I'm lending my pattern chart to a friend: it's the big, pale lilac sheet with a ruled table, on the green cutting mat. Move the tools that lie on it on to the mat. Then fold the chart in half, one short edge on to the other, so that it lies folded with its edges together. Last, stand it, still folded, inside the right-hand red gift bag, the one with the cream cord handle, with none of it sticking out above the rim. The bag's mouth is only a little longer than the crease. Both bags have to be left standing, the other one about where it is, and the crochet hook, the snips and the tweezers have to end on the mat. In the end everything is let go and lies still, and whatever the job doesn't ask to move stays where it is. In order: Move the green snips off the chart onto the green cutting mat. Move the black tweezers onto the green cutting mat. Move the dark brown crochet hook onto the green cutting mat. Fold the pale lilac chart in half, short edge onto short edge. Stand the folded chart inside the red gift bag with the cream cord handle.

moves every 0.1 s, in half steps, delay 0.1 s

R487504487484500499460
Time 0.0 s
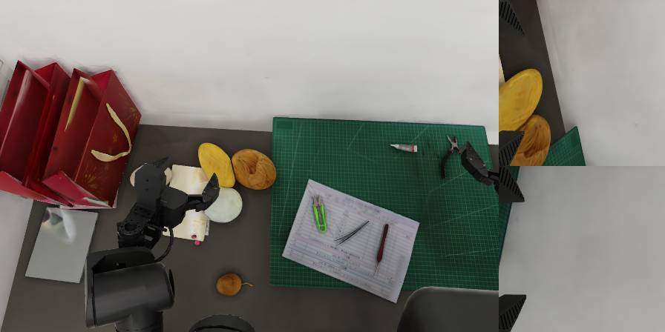C571 R639681337479526594598500522108e625673194 L470686317527559576595500467108e462669190

R473510472468500500460
R464500468464498498460e557488517
R464498470464496498460e562490537
R464500470464496496476
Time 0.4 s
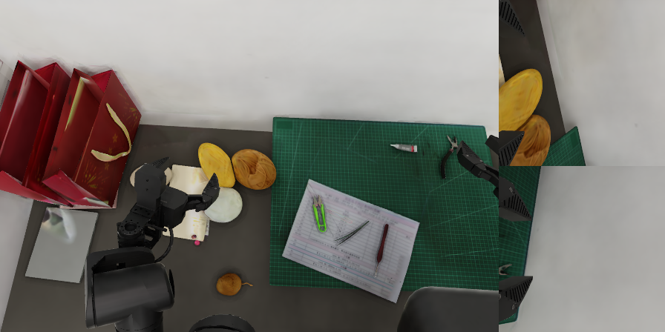C571 R634685332479547586598506521067e630673197 L470686317527559576595500467108e462669190

R463496474464498498486
R457494476464496500495
R457490478466496498500
R466500470460500496500e625428585
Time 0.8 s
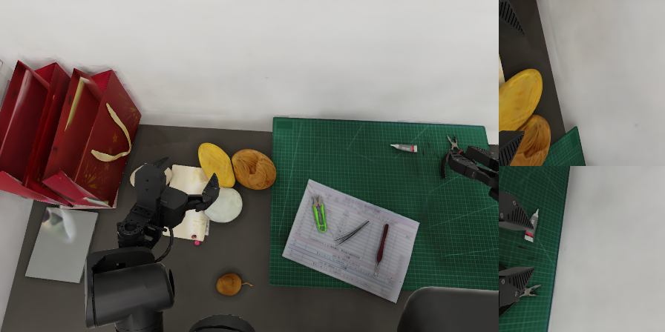C571 R626686326477566571597511521049e639671211 L470686317527559576595500467108e462669190

R459506454450500497500e644400584
R445502439440500497500e661366589
R442500429432500498500e663346599
R445510415428506492500e639350598
